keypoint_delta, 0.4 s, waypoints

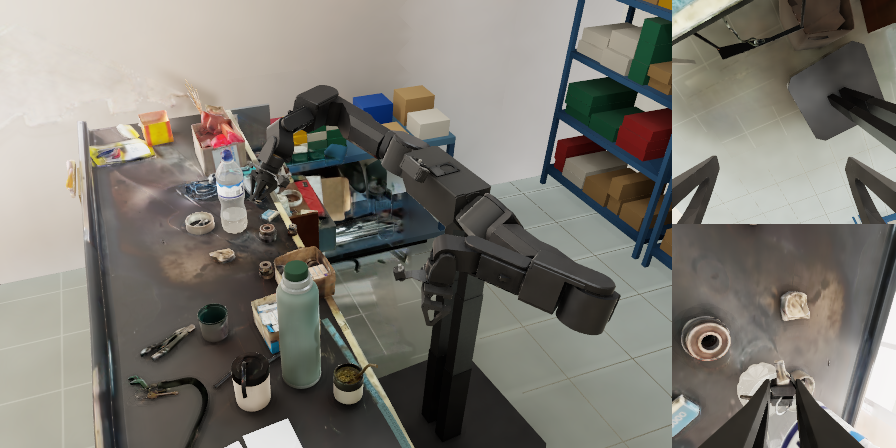R -240 1005 1608, -45 80 -39, -70 -59 -40, 19. L 225 1030 1151, -13 99 1, 10 0 100, 99. Base. Camera 1156, 0 56 83, 100 0 0

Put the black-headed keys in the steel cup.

R479510341496498507504518534 L500500500 B500500499
